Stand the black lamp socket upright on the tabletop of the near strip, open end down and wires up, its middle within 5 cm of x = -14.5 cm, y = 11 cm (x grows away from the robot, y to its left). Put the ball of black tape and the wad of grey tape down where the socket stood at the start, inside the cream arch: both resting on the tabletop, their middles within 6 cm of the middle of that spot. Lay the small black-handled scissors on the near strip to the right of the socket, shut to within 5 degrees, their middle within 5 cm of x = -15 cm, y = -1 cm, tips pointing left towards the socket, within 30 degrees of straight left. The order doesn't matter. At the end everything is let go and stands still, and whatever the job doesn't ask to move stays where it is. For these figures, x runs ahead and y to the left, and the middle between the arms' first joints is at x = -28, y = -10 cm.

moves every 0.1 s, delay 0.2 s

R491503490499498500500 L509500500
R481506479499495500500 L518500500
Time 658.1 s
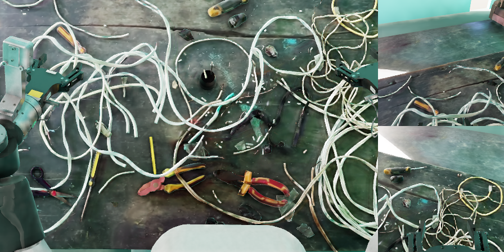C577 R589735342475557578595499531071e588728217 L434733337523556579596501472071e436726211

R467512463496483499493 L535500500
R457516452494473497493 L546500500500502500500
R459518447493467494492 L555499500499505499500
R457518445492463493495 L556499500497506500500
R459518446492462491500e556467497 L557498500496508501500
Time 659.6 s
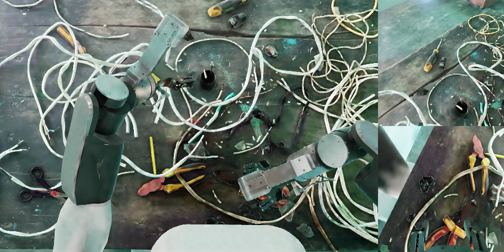C577 R528757268453585475454501589060e622705233 L497742338538576553579504438071e452728232

R478504478501491499500 L527517478495498497500
R489502489500497500500 L505507492
R496500495e501496507 L503502496
Re503494507
hold
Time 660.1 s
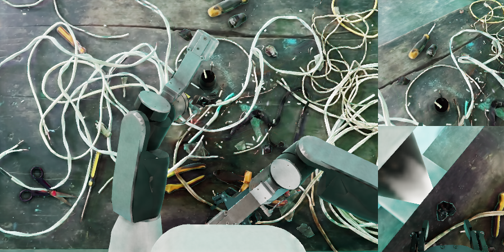C577 R519759258460586469439500579060e618706244 L507750331534580550583500444071e472729224

hold
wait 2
R495505496 L502509504500498500500
R490509493500502500500 L504517509500497500500
R487517491499505500500 L508529512499494500500
R487522490499506500500e498500504 L509535517499492500500
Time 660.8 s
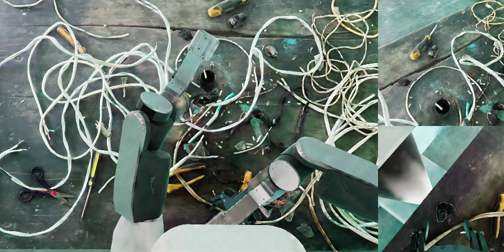C577 R517761257460587471440499580060e618705246 L508753332533579551584500446071e473728225

R492521491499503500500e500496508 L509531513499496501500
R499517496 L506523511
R499512500 L505514509
R498509500 L503509506
R499505499500500500460e501495507 L502504504500500500460
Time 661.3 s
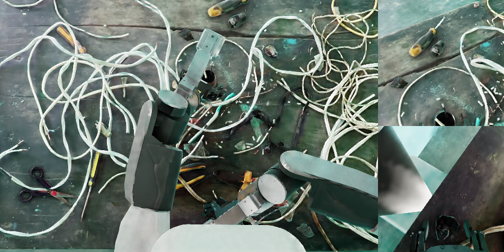C577 R514769254458587472444500583060e617705247 L511766339528580553588500453071e473728227

R500503499500500500460e502493509 L501502501500500499460
R502502502501500499460 L500501501500500499460e492501503
R502501502501500499460 L499501500500500500461e492501503
R501501502500500500460 L497501500500500501461
R501501502500500500460 L498501500499500501461
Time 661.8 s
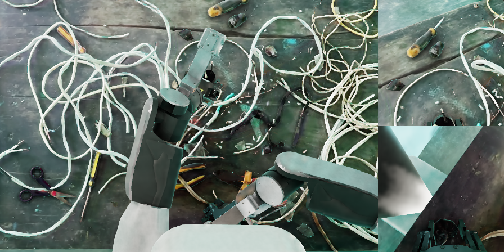C577 R513770253458586472444500583042e617705248 L512767340529579553588499452041e472728228

R501501501
hold
hold
hold
hold
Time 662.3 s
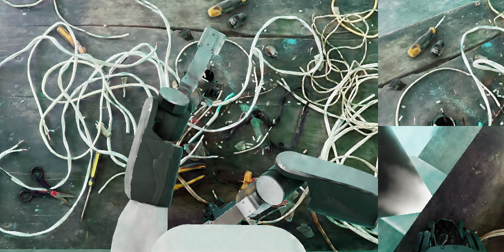C577 R513770254458586472444500583042e617704249 L512767340529580553588500453041e470728229

hold
R501491505 L495488498500506500490
R501481510 L490476495500512500490
R498463520500501501490 L482461494502524501490
R496452526500502502490 L482453490503535500490
R496451538501504503490e502479525 L473453489504537502490
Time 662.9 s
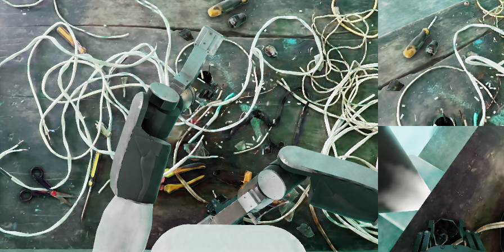C577 R514764257459586471445502584042e618702252 L511759335541580543576496435041e456726235

R496454543501506504490e502476526 L474455486504538503490
R499463554501508503490 L472459481503538502490
R498469556500510504490 L470461477502538502490e445446527
R497475558499510505490 L465468467502536502490e439432517
R497479558499509505490e494486518 L458473460503534503490
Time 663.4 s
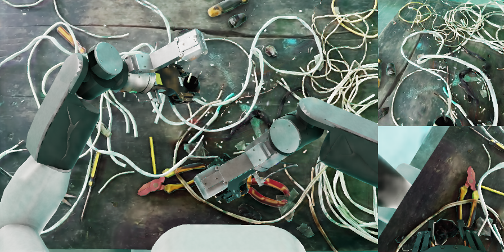C577 R513744280451584476457501590042e617694261 L500738323562578507514498401041e419707248

R496486560500509505490e492485521 L455488453502525503490
R497491561500509504490 L457497449501518503490
R494501558499509503490 L462510443500508502490
R492509557500509502490 L464517443500499501490
R490518554501510499490e475498522 L467524439499491501490
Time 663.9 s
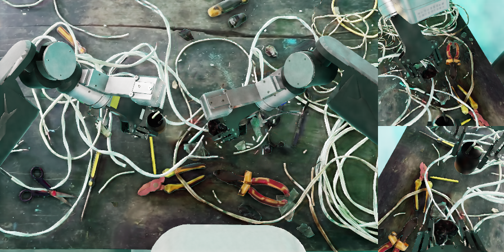C577 R512739310442579483473500596042e611690270 L481732299559580485474501403041e396677241

R489524552501511497490e473497522 L468527440499486501490
R487529547500511495490 L470532438498482501490
R486533544500512493490 L472537438497479501490
R485538534500510494490 L478544441496482501490
R485541526500507495490 L483548447496484501490
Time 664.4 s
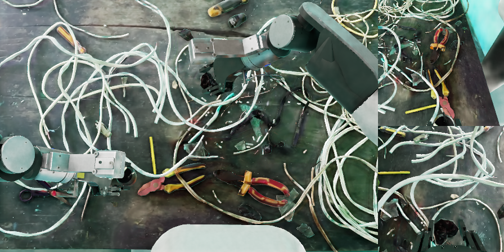C577 R508753338446584498495500600042e598691278 L466746272561579504503504400041e387654216

R488535515499504497490 L491543461497490500490
R490527507 L496536472497496499490
R493518503 L500524486
R495512500 L502515491
R495505499 L503506496
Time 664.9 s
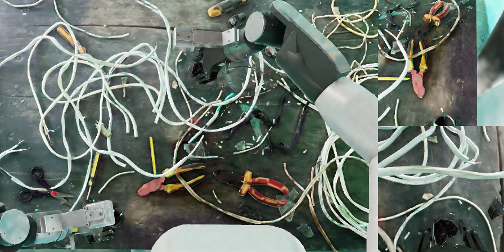C577 R504769347450587502503500600042e584694282 L461766256559580512519501402041e388647213

R495501498 L502503497
R500500500 L500500500500500500490
L500500500
L502497501
R498500498 L503496501
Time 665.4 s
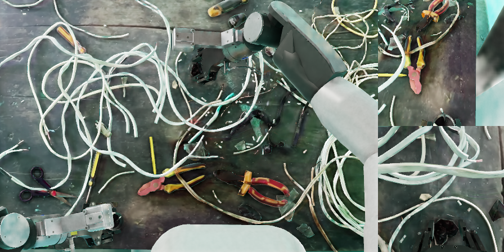C577 R504770348450587502503500600042e582695283 L460766256558580512519501402041e388648214

R498500498 L503496501
R498500498 L503498500
R498500499 L503498500
R498500499 L502498500
R499500499500500500515 L502498500500501499525
R499500499500501500515 L502499500500501499525
R508491502500501500512 L494492504501501500521
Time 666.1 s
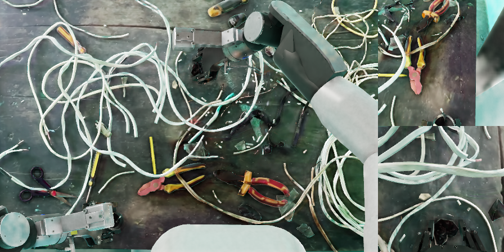C577 R504770348450587501503500600042e584694283 L460765256558580511519500402043e388646213

R518481505 L486484506500501501505
R533466514501505500493 L470479513500508504500
R542457519501508501493 L459476518500515507500
R551456523501510500484 L447484527502519511489
R554460525501511500487 L444493530503523513489
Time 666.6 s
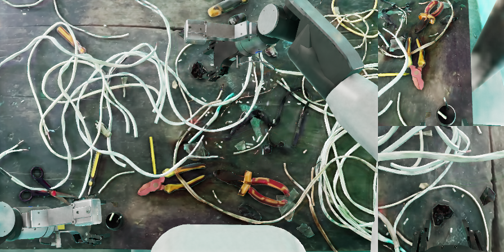C577 R515760351450587503508501600049e591691282 L450758259556583503507499400064e388643212

R558474521502511500493 L444499532503522512492
R563489517501512500500 L446502532504520511500
R558511507500510500500 L451506529504515508500
R550525499500508501500 L457509526503511505500
R535527493500505501500 L469510518501506503500
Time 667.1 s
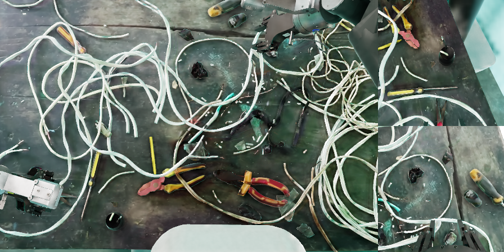C577 R544751360452587514526499597037e605686277 L422757272536593489469501405053e388649213

R523522494 L480509513
R509510497 L491505506
R503502500 L496502502
R500498501
R500498501
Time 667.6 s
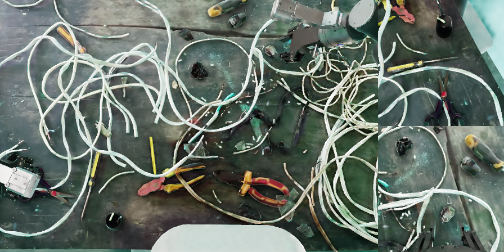C577 R554760357452587515530500596037e610689273 L413761277533594488464501407053e387656217

R500498502
R499497502
R500498501
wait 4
R494508503 L508507496
R488515506 L515513493
R487521505 L517519490
R491524502 L513522491
R496520500 L509519493
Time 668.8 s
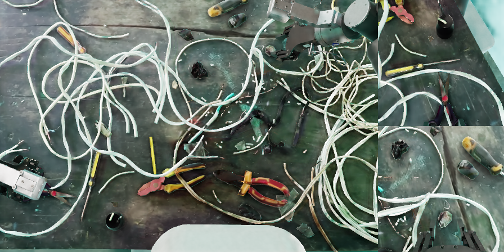C577 R551765360452586516530499595037e607690274 L417766275532594488464501407053e387658217

R497515499 L505513495
R499510499 L501507498
R500507499 L500505499
R500504499499500499463 L500503499500499501460
R500503498499500499463 L500502498500499501460
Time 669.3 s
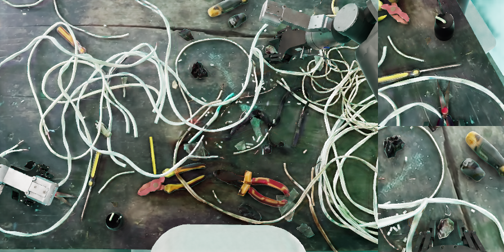C577 R550770361452586516530499595037e603692275 L418770274533594488463501407053e387660218

R500502499500500500473 L501501497500500500461
R500502499500500500473 L500501498500500500477
R500502498500500500473 L500501498499500500477
R500502499 L500501498499500500477
R500502499
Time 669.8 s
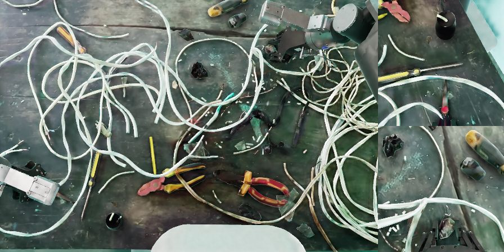C577 R550770361452586516531499595028e603692275 L418771274532594488464501407024e387660218

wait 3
R497490503 L496494501
R493479506 L492488503
R482461512 L497478507501502500490
R474449515 L505471509502504500490
R464456507 L525466514502516500490
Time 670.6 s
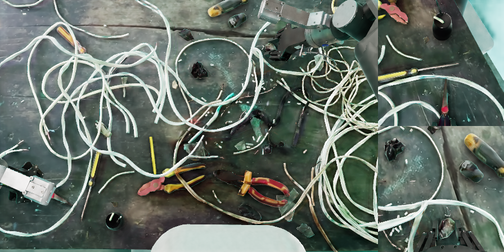C577 R547764361453587515532501595028e603691276 L417767274532594486463499407024e387661219

R459467497 L539464518501527500490
R452487480 L558472522503532498490
R448501470501498500490 L565482520503532498490
R456523465 L569487512502534498490
R464535468 L569488508502540500490e519486575
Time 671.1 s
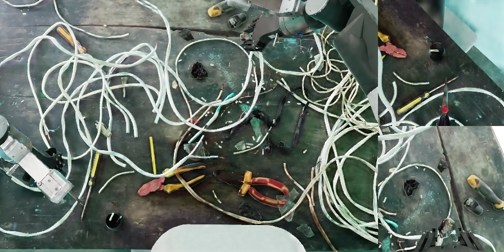C577 R527753356454587516532499595028e601690278 L436755279525593475429500429024e389665229

R479536477 L570487500503547501490e527482580
R486529486 L561488494503547501490e534480575
R493519494 L547492490502542501490
R497513497 L539496486502539501490
R498505500 L536498482501539500490
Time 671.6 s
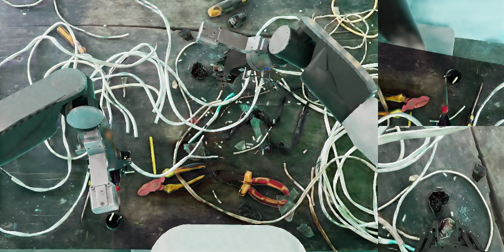C577 R517769346453587515530500595028e598699274 L465751278503594466400500492024e401662259

L533499481500538500490
R500499501501499500514 L530501480500538500490
R500499501500499500514 L528503479501539500490
R505487499500500500511e505500497 L526507478501539500490e552496529
R510475499e512497495 L524510477500539500490e555498525
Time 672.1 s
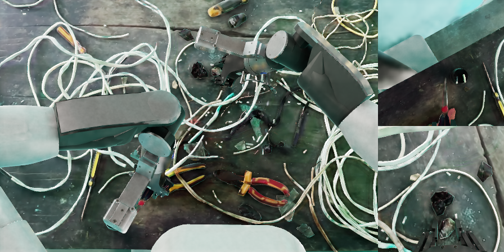C577 R516770346452587514529500596038e598699273 L482752268480594473419500558024e422661279

R514460497 L522518476500537500490
R519453496 L522526474499536500490
R516458499 L515530475498524500490e544520507
R511469500 L510530482499513500490e533514503
R505484500 L503521492500505501490
